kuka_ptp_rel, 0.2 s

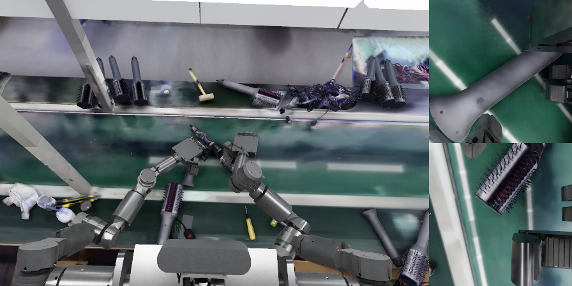R joints -70 116 -141 77 119 80 51, 535 -130 125, -17 6 -98, -72 67 17, 122, tips -61 -29 152, -100 -166 146, -77 -188 143, -6 -90 65. L joints -113 -92 -69 53 -82 -23 -99, 531 67 31, -33 -6 -94, 92 -25 -31, 81, tips -58 69 138, -75 158 130, -55 188 129, -11 105 33. Camera -14 -9 1227, 48 -1 -87, 3 -100 2

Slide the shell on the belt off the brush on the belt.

R: PTP_REL {A1 0.90, A2 -0.85, A3 -1.18, A4 -0.38, A5 1.29, A6 0.82, A7 1.23}
R: GRIP(123.9)
L: PTP_REL {A1 0.32, A2 0.77, A3 -0.05, A4 1.11, A5 0.80, A6 0.60, A7 -1.88}
L: GRIP(81.5)
L: SET_middle({middle_x -0.5, middle_y 0.9, middle_z -0.1})
